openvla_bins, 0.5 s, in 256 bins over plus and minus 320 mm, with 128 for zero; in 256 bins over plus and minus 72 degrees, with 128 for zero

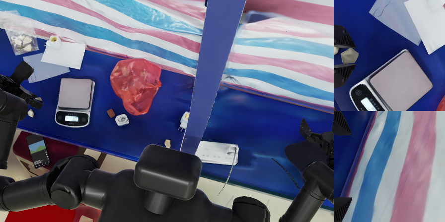R 536 20 1480, -8 -57 82, 99 -12 2, 108. L -499 -38 1587, 16 15 98, 75 62 -22, 31. Camera 1572, 0 -32 -95

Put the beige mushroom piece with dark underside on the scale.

128 128 128 128 128 128 255 155 111 137 129 141 158 69
